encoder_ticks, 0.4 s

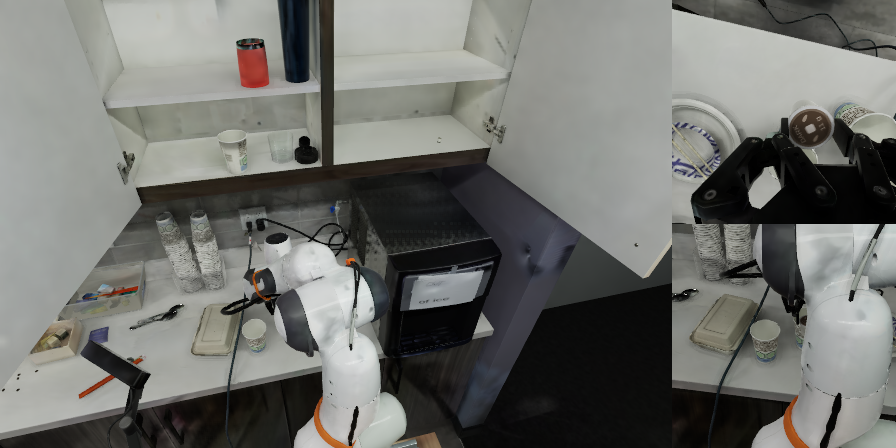R joints 12 3 0 -133 -1 136 0, 504 101 202, 1 -2 -100, -21 98 -2, 50. Camera -355 110 1235, 78 -16 -60, -21 -98 0
2184,2083,2043,536,2035,3597,2047,50

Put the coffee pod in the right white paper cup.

2183,2198,2038,676,2055,3574,2090,10
